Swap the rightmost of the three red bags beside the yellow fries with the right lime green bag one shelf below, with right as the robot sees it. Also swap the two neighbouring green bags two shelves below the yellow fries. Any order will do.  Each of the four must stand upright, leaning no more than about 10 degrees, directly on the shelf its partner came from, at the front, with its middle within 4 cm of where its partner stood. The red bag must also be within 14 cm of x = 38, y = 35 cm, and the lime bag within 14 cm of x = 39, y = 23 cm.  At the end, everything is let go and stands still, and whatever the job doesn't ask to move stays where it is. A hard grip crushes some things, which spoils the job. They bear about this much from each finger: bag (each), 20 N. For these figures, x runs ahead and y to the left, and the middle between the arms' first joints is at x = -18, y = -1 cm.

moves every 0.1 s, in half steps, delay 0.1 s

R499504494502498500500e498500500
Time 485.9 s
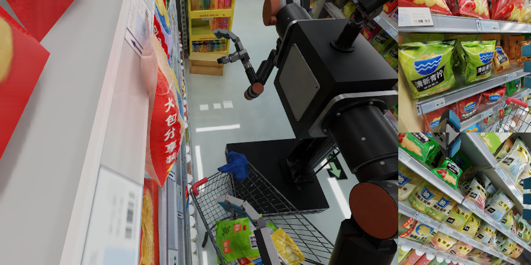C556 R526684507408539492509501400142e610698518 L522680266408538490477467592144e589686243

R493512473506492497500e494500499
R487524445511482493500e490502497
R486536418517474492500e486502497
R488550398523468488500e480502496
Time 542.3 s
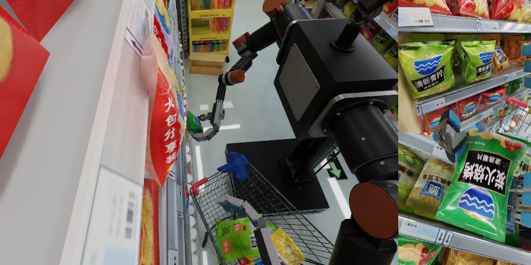C556 R495744430405526519524517596087e571698525 L522680266408538490477467592144e589686243

R474496498501502488500
R474496498503502490500
R474496498503502494500
R474496496
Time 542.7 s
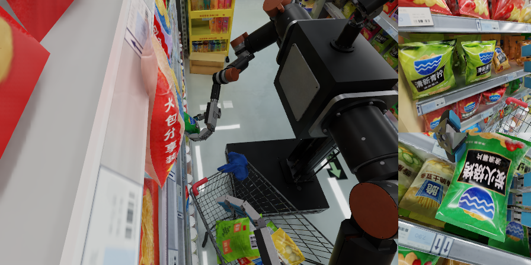C556 R490744430408533521527513595087e566697521 L522680266408538490477467592144e589686243

R474496498
R474496498500502500500
R476494498
R478492496500502502500
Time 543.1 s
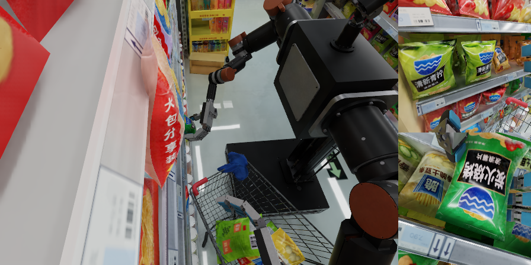C556 R484743429408533522528513595087e563696519 L522680266408538490477467592144e589686243

R476492496499504506500
R478490496499502508500
R480490498499502508500
R478492498499502508500
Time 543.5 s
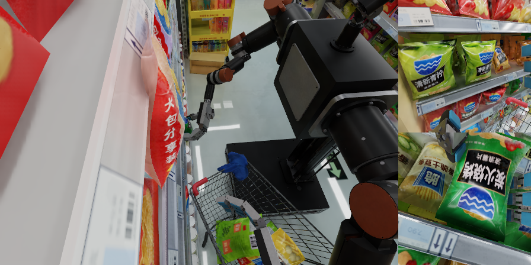C556 R479741429407528524529515594086e561695517 L522680266408538490477467592144e589686243

R476496496499502512500
R476498496497502514500
R478500498497502512500
R478502498499502512500
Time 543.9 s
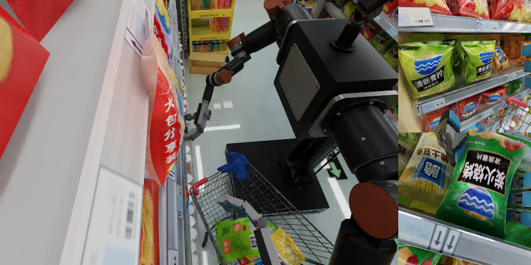C556 R474740428405520525529519594086e561695516 L522680266408538490477467592144e589686243

R488502497499500508500
R490502499499502506500e507504487
R484502498499502508500e508504485
R486502497497502506500
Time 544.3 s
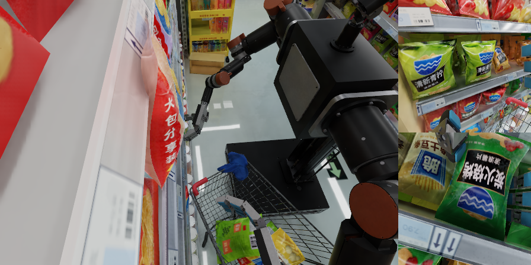C556 R471741428404513526528522594086e561695514 L522680266408538490477467592144e589686243

R486502499499502506500
R488504499499500506500
R490504497500500504500
R490502499500502504500
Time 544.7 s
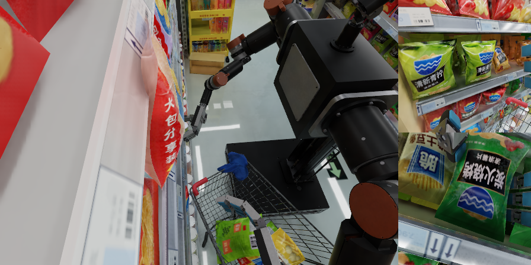C556 R468741427404510526528523593086e560695513 L522680266408538490477467592144e589686243

R494500499
R494502499
R492504497500500502500
R494504497e505502486
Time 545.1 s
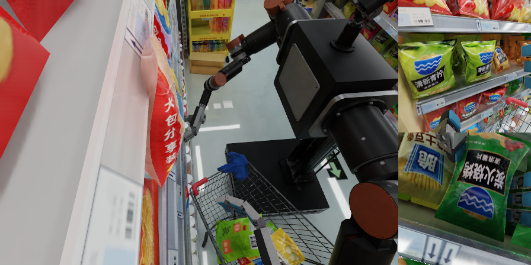C556 R467742427404508527528524593086e560695511 L522680266408538490477467592144e589686243

R496504498500500502500e507504487
R496504500
R496504500
R496502498500502502500
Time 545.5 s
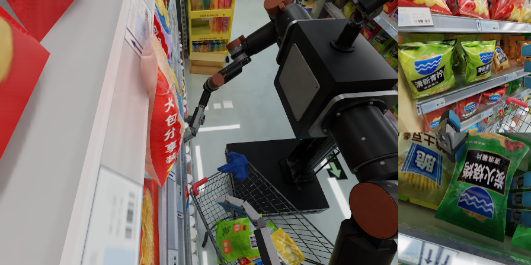C556 R466742427404507527528525593086e560695510 L522680266408538490477467592144e589686243

R498504498
R498506498
R498504500
R498502500
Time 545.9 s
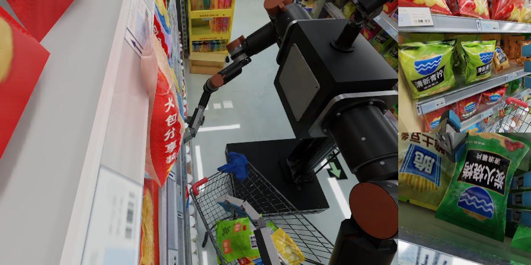C556 R465743427404506528528525593086e560695509 L522680266408538490477467592144e589686243

R498504498
R498504498
hold
R500502498
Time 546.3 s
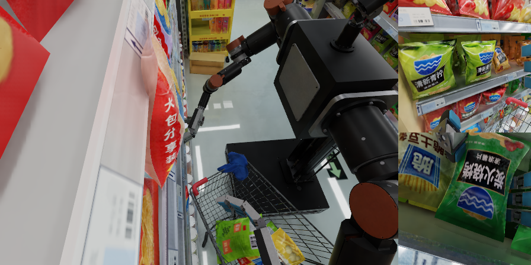C556 R465744427404506528528525593086e560695508 L522680266408538490477467592144e589686243

R500504498
R498506500
R500504500
hold
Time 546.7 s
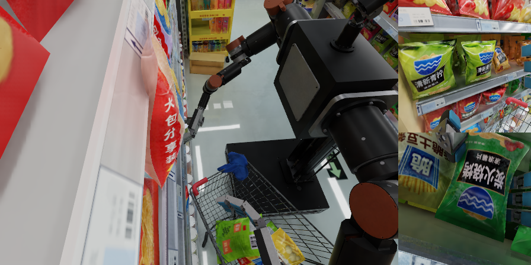C556 R465745426404506528528525593086e559695508 L522680266408538490477467592144e589686243

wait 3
R500500500500500500506
R500500500500500500506
hold
hold
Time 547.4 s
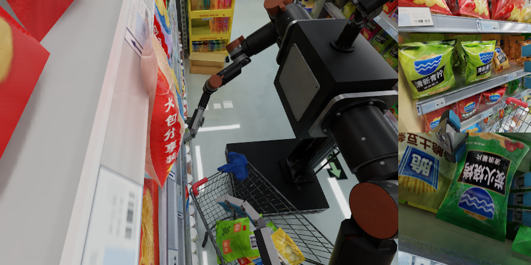C556 R465745426404506528528525593089e559695508 L522680266408538490477467592144e589686243

hold
hold
R500500500500500500509
R500500502500500500509
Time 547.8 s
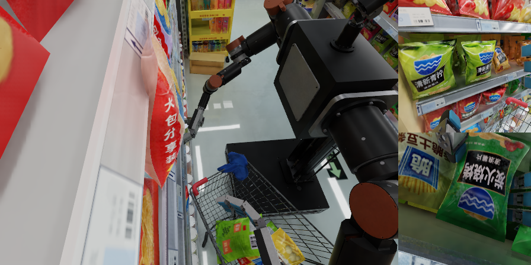C556 R465745426404506528528525593092e559695508 L522680266408538490477467592144e589686243

R500500504500500500516
R499500506500500500513
R499500508500500500517
R501500508500500500513
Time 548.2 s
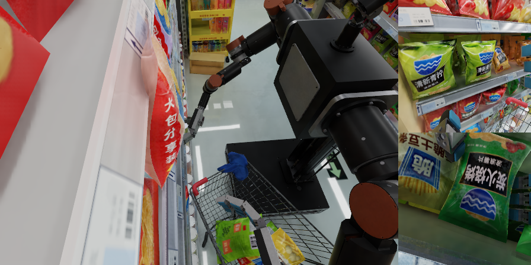C556 R465745428404506528528525593112e560695509 L522680266408538490477467592144e589686243

R503498506500500500516
R503500506500500500511
R509500507500500500509
R514500505500500500505
